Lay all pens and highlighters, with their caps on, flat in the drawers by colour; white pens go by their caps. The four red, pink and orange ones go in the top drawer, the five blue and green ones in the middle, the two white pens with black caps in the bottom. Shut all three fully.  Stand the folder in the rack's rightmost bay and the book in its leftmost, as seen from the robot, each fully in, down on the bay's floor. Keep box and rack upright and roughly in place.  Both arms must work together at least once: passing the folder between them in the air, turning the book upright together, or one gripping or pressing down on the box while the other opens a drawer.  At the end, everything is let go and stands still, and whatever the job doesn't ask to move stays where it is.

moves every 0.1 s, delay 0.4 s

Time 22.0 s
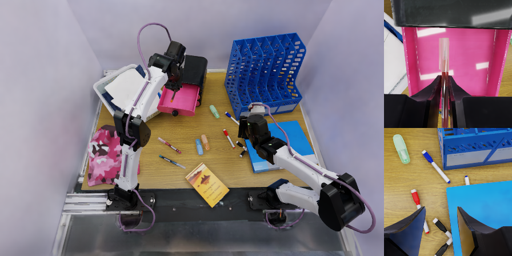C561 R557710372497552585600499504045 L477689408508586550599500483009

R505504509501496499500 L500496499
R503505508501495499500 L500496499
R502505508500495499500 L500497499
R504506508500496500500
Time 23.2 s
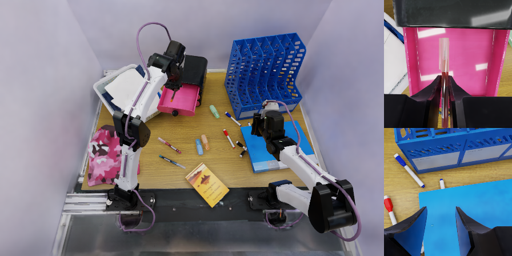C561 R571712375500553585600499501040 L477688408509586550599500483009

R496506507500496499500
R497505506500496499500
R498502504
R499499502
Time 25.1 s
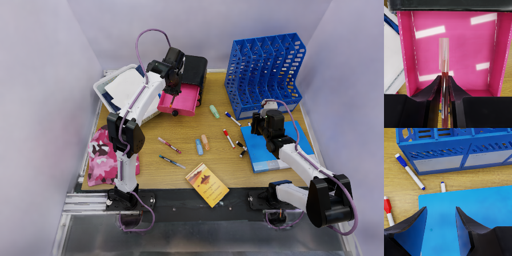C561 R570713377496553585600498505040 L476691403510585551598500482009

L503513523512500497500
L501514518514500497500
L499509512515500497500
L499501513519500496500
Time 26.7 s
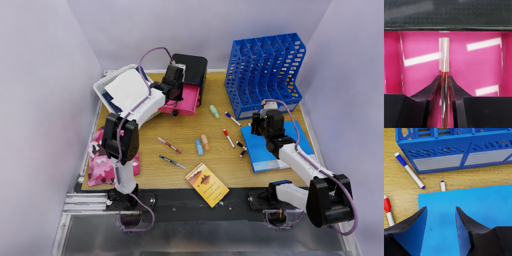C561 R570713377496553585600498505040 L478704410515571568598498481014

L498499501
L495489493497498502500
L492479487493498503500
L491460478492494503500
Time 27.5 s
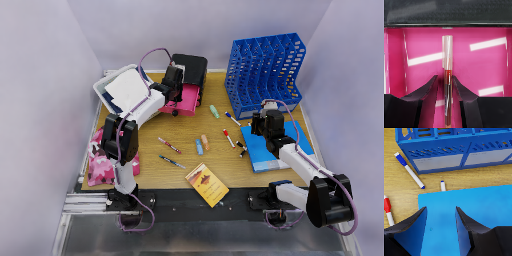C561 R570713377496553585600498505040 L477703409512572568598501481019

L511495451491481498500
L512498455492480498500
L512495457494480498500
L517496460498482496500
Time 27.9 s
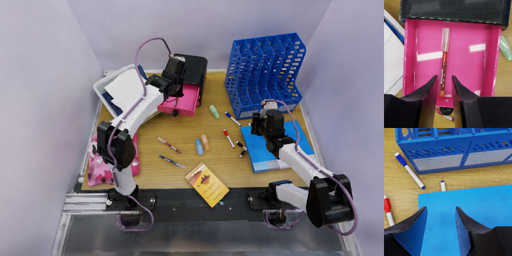C561 R570713377496553585600498505040 L479686400507571570599500489019

L520499464500482495500
L520504468501483496500
L519518473501485497509
L518531477501486499509
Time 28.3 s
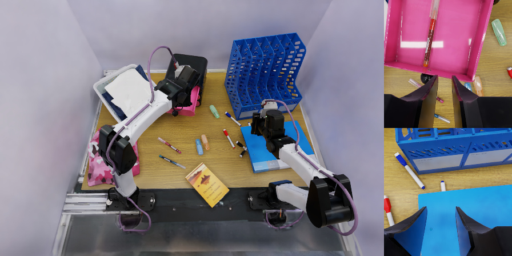C561 R570713377496553585600498505040 L486687387499576565600499502019

L518541481501488501506
L513530489501489500500
L514532494502490500506
L514540495502490502506
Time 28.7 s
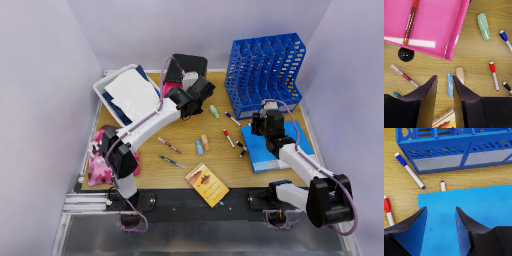C561 R570713377496553585600498505040 L495686377498574568599493511025

L516553491501491504500
L514548491499492505500
L513547491500492504505
L512544492501491504505
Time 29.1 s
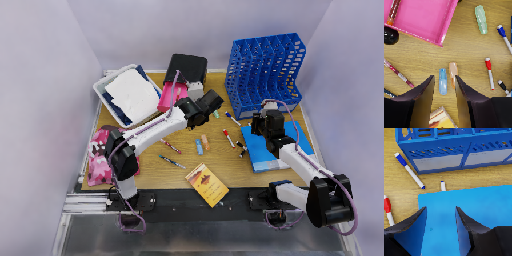C561 R570713377496553585600498505040 L500692372496572569598490516031

L513549489501491504500
L509545491500493505500
L506544491499494506505
L502538492500494507505
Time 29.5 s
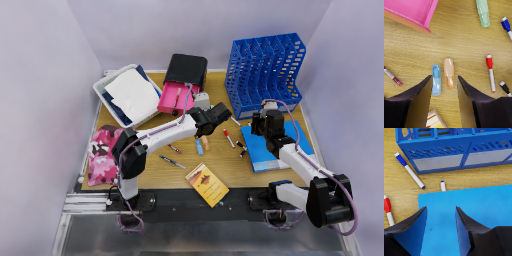C561 R570713377496553585600498505040 L507704369492571570597490520038

L503536492500495507500
L502536491499496508500
L499532492499496508500
L496528495499496508500
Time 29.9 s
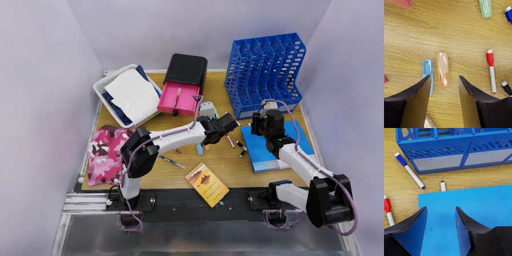C561 R570713377496553585600498505040 L511712366490571570597491522041

L496524496500496507500
L496523496500496507500
L497523496500496507500
L497523496500497507500
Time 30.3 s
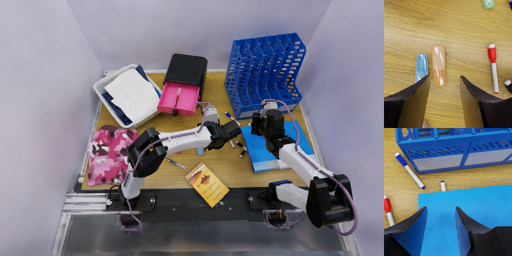C561 R570713377496553585600498505040 L514719363488571570597493523043

L497522496499497507500
L496519497500497506500
L495516498500497506500
L495514499500497506500
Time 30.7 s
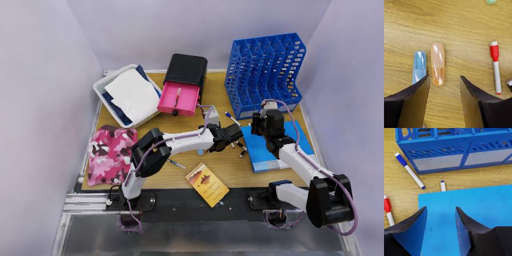C561 R570713377496553585600498505040 L515721362487570570597494524043

L494513500500497506500
L493513500500497506500
L493513500500497506500
L494511499499498506500
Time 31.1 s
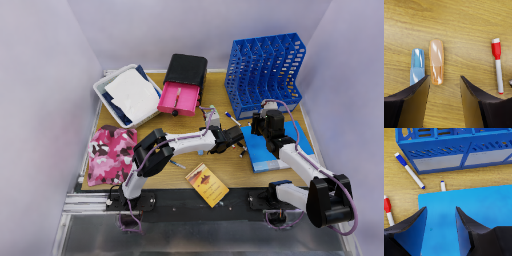C561 R570713377496553585600498505040 L516723361487570570597494524043

L495506499499499504500
L498498500
L501494501
L501494501
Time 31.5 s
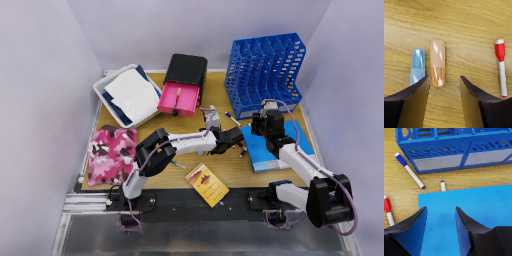C561 R570713377496553585600498505040 L515726361484570569597497526043

L501496500
L500498500
L500498500
L501498500
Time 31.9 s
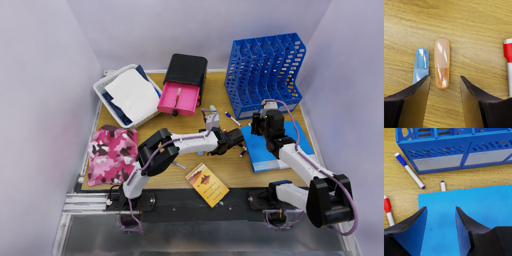C561 R570713377496553585600498505040 L514728361481570569596500526043

L501498500
L501498500
L501498500
L501504503501499498500
L502511507502499497500
L501517508502499498505
L497524508501499499505
L492529505
L489533503499499504500
L489532503498499504500
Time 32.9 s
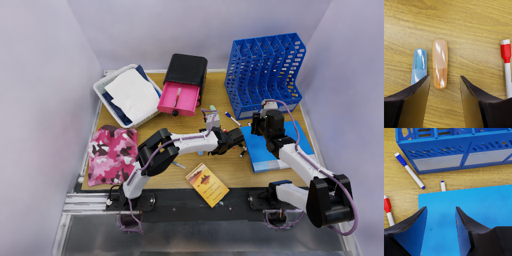C561 R570713377496553585600498505040 L515727362483570570596498526043

L489533504498499504500
L487533503498499505500
L486534502498499505500
L485532501498499506500
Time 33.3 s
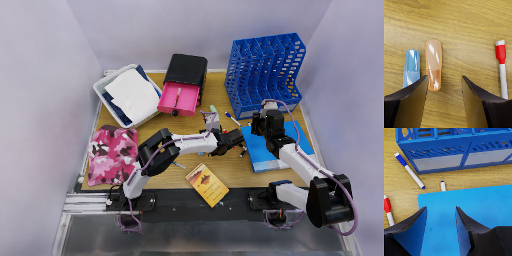C561 R570713377496553585600498505040 L517730362485569571596494526047

L484530500498499506500
L485527500497499506469
L485527500497499506469
L486527499496500506478
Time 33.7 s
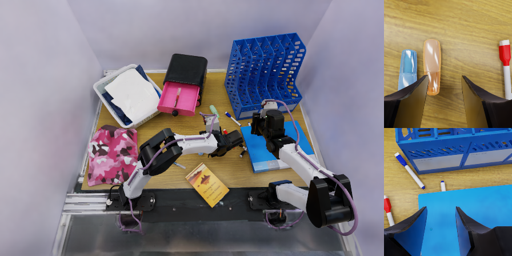C561 R570713377496553585600498505040 L517733363485569571596494527047

L486527498496500505500
L486526498496500505500
L486526498496500505500
L487526497495500505500
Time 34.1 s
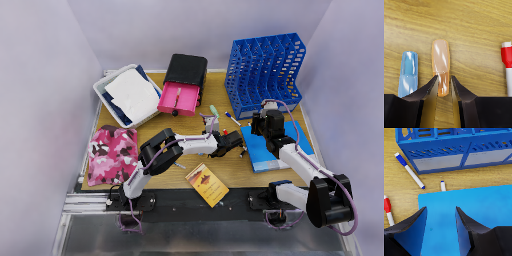C561 R570713377496553585600498505040 L516734363484568572596494527017

L487526496494500505500
L487526496494500505500
L487526495493500505500
L487525495493500505500
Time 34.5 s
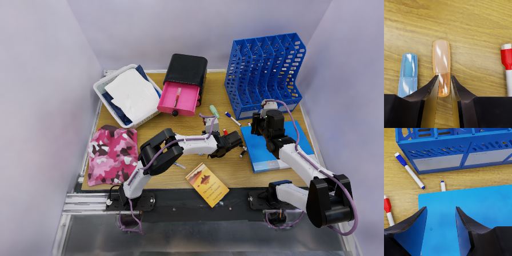C561 R570713377496553585600498505040 L516734364484566573596494527017

L488525494493500505500
L488525494493500505500
L485511492491500508500
L482498489490500511500
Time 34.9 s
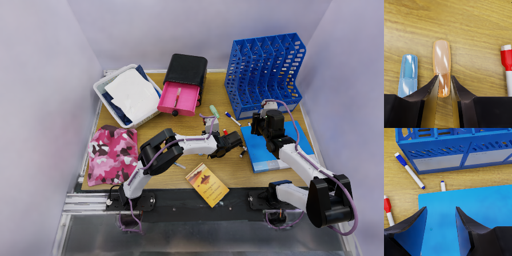C561 R570713377496553585600498505040 L516734364484566574596494527017

L484483491490502511500
L489469494491503509500
L496456500494505506500
L500447508496505502500
L500441514497506501500
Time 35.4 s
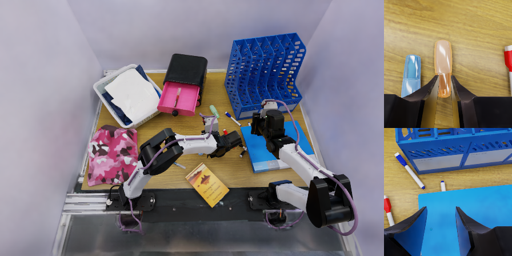C561 R570713377496553585600498505040 L514734364481567572596498527017

L499436518498506499500
L499445514499505498500
R487498497501497501500 L499445513500505498500
R475497493501493501500 L499445512500506498500
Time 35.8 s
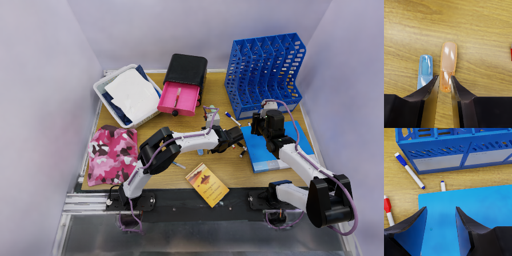C561 R570713377496553585600498505040 L512727364478570568597508524017

R465495490502490501500 L500439516500506498500
R472497491501492501500 L499448512500504497500
R472505491501493501500 L499450512500505497500
R469512491501492501500 L499453510499506498500
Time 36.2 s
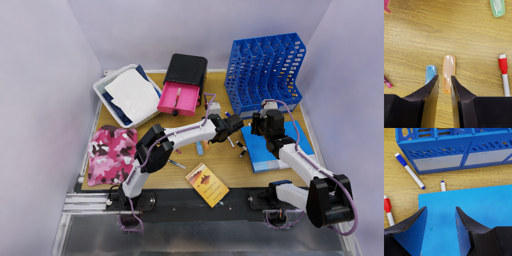C561 R570713377495553585600499506040 L512716369479571568597508521017

R461515489503489501500 L501450512499507498500
R464515492503490501500 L501447520501509496500
R472516496503493501500 L498453524501511497500
R476517498503495501500 L496461527500514498500
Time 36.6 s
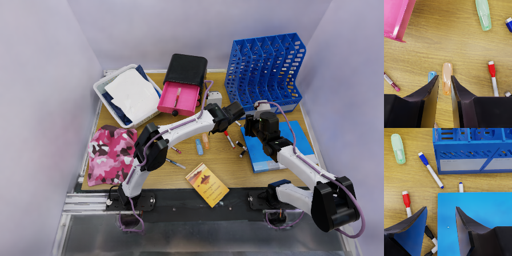C561 R560712374486551585599500517040 L512705374482571568598507518017

R482513500503496501500 L499467521500512498500
R485513498501496500500 L495470524502514497500
R488513497500497500500 L491476528503516496500
R487517493498496499500 L486477533505517495500
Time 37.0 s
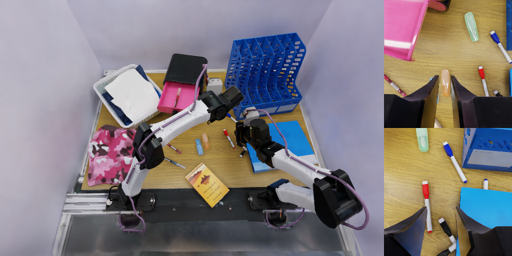C561 R549718370476551582596500528040 L512692381489570570599503512017

R490516493498497499500 L477478534506517494500
R494510497 L475475531507517492500
R497503501 L482475525508517492500
R497501502 L484479522507514493500
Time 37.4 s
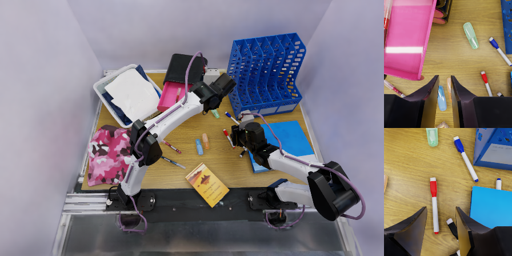C561 R545722368472552581594500533040 L508689389495572570600505502017

R497502501 L486483518506512494500
R498502500 L487486515505510495500
R498502500 L487485512505508495500
L492481510506507494500
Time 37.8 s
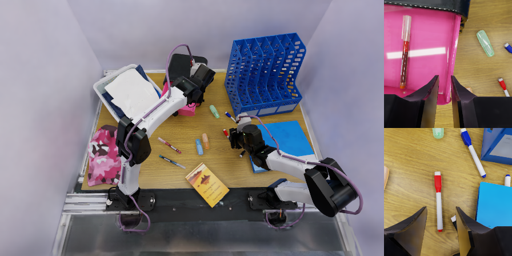C561 R544725367471553580594500535040 L495690399504572569600503491017

L496478508506506494500
L498477507507505494500
L498478507507505494500
L497479506506504495500
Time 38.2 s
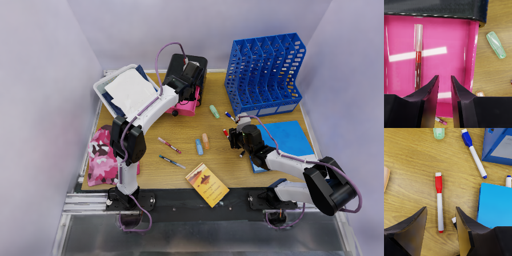C561 R544725367470553580594500535040 L489693402506574567599504487017

L497478507506504495500
L497477507506504495500
L497478507506504495500
L500478505506503495500
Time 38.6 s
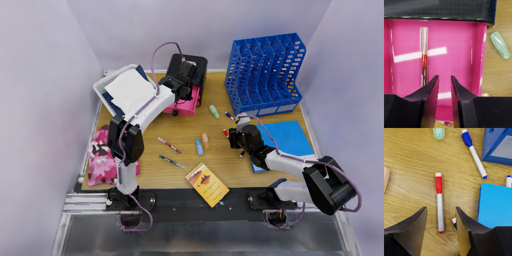C561 R544726367471553580594500535040 L487694403508574567599503485017

L502478504507503495500
L505478502507503495500
L505478502507503495500
L505476502507503494500
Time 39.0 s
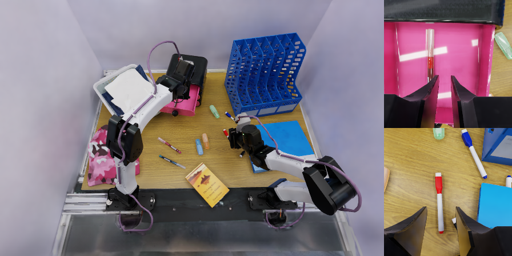C561 R544726367471553580594500535040 L484695405508574567599504484017

L506475502507503494500
L505476502506502495500
L503484503504501496500
L502494502
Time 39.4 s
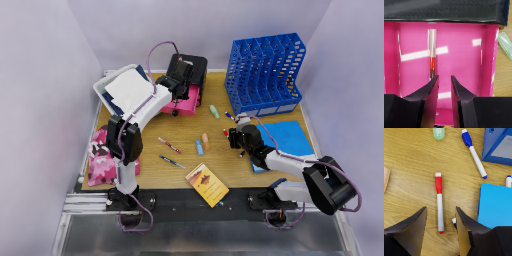C561 R544726367471553580594500535040 L484695405508574567599504484017

L501501502
L500502502
L500502502
L500502502
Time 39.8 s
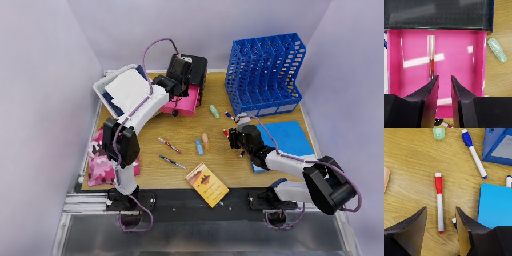C561 R544726367471553580594500535040 L485689405513570571598500482017

L500502502
L501502501
L501502501
L501502501
L501502501
L501502501
L501502501
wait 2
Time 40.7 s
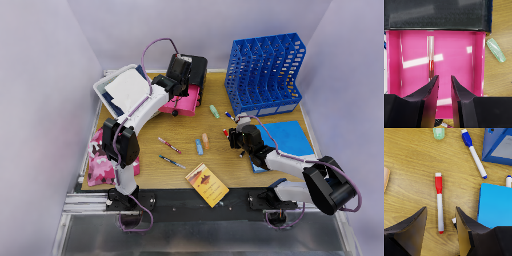C561 R544726367471553580594500535040 L485689405514569571598499482017

hold
hold
R492503510503497502495 L495497490499493501500
R484506520506493503495 L490492483499485501500
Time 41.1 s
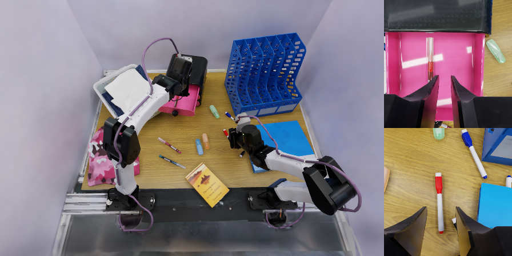C561 R544726367471553580594500535040 L485689406514569571598499482017

R484514522505494503495 L486487474500477500500
R488516521505495503500 L483480469501472500500
R493509517506497503500 L484474463503471499500
R497507514506499502500 L481469461504470499500
R499506510505499502500 L478471458505469498500
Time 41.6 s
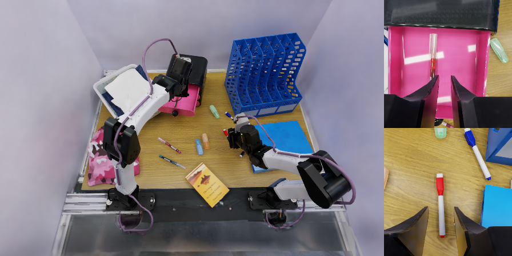C561 R542730369469554578593500536036 L483690404508571570599500488017

R501508506504499501500 L476476456505469499500
R502508503502499500500 L473483453504468499500
R504509500500499499500 L472488451504467500500
R505509498499499498472 L472497452505466499500
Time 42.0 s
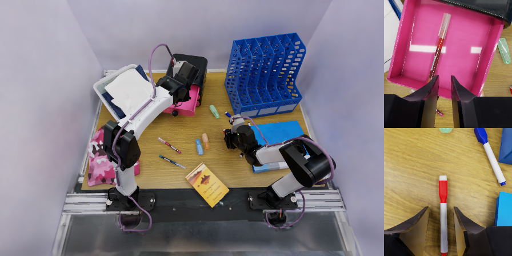C561 R540736371467554578592501538034 L481687396492572569599501511017

R506509497498499498472 L473504453506466499500
R506509496498499498481 L476516459506469498506
R505509496498499498500 L477530463505472499506
R505509496498499498500 L479532471504477500500
